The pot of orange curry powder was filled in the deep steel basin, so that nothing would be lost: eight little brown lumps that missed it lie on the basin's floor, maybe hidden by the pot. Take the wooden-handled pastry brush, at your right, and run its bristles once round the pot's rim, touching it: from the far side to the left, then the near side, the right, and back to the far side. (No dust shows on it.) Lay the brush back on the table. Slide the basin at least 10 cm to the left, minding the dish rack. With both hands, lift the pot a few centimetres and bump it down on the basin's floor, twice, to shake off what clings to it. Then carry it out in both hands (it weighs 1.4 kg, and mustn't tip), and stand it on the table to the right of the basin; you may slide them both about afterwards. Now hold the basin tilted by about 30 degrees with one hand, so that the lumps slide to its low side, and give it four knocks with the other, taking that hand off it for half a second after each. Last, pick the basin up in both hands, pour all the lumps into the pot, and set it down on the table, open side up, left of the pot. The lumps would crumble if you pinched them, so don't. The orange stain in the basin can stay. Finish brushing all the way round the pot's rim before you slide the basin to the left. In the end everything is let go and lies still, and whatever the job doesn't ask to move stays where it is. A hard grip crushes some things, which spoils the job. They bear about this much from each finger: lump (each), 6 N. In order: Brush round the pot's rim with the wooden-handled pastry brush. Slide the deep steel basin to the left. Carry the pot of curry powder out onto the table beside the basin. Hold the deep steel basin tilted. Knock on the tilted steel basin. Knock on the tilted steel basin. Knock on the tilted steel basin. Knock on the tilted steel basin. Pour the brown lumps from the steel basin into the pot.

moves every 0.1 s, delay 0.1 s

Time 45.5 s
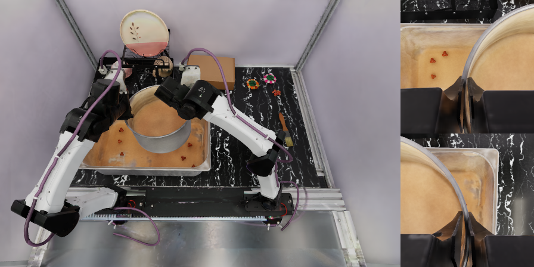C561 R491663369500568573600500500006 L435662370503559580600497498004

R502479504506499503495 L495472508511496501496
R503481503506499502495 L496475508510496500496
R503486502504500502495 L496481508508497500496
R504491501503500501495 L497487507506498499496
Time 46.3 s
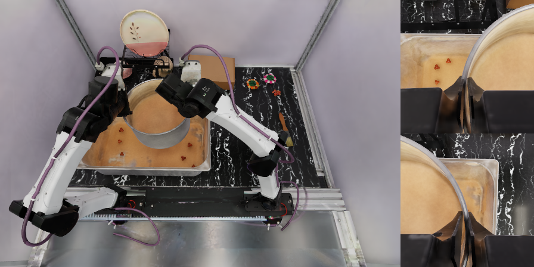C561 R491658371497563577600502502006 L435656371501553585600499500004

R502501496 L498498502
R502502496 L497499501
R501503496 L497500500
R500504496 L496501500
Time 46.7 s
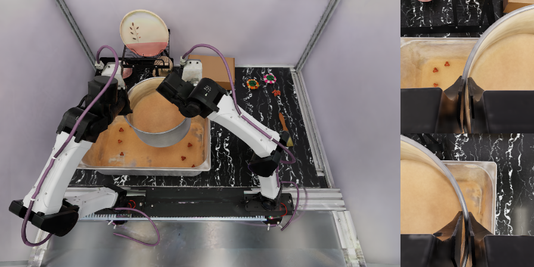C561 R491657371497562578600502502006 L435655372502552586600498499004

R500504496 L496501500
R509499497499502502495 L503503505
R518495497501504504495 L510506510499496501496
R533496494501506503495 L524504512501498501496
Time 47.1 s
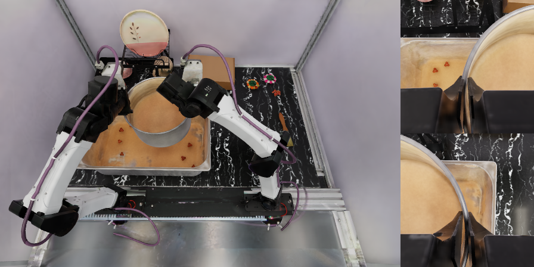C561 R492657371497562578600503501006 L436655372502551586600498498004

R543498495502508503495 L534502515502498500496
R554500494502509502495 L546501516502499501496
R559502493502510501496 L552501516502499501496
R564503492501511500496 L558502516502500502496
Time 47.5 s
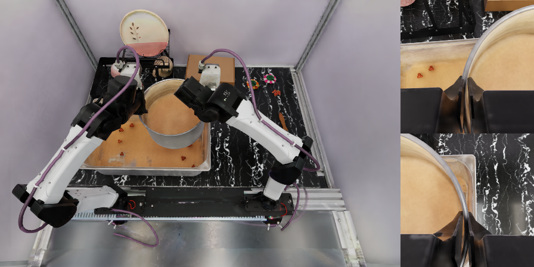C561 R507658367502563578600502495006 L452656373511551585599497489004

R565505492500510498496 L561505516502501502496
R563507491500509498496 L561507514501502503496
R561508491499508498496 L562509513500503504496
R558509491499507498496 L562512511499505505496
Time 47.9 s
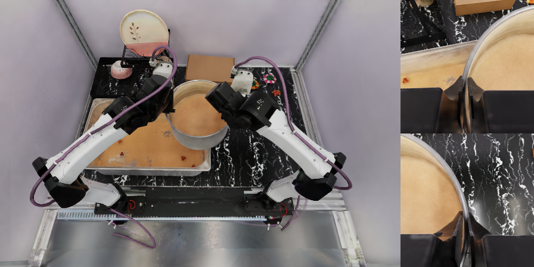C561 R530659362512562577599502483005 L476657375522551584597497477004

R555509493498505497496 L561515510498505506496
R551509494497503497496 L558518508496506507496
R547508496497500497496 L556519507496506509496
R543506501498499498496 L557518510497507508496
